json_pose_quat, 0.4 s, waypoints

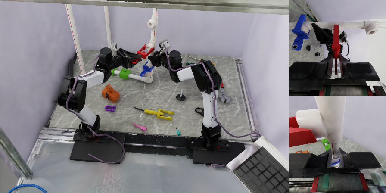R 447 31 214, 68 73 5, 73 -68 -2, 25. L 325 88 300, 66 -75 -2, -2 -5 100, 20. Camera -740 -45 1165, 67 7 -74, 9 -100 -1
{"right": {"position": [0.447, 0.031, 0.214], "rotation": [0.298, -0.635, -0.268, -0.660], "gripper": 0.025}, "left": {"position": [0.325, 0.088, 0.300], "rotation": [0.647, 0.675, 0.238, 0.263], "gripper": 0.020}}

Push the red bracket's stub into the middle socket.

{"right": {"position": [0.449, 0.029, 0.214], "rotation": [0.297, -0.635, -0.266, -0.662], "gripper": 0.000}, "left": {"position": [0.326, 0.087, 0.300], "rotation": [0.649, 0.675, 0.232, 0.263], "gripper": 0.000}}
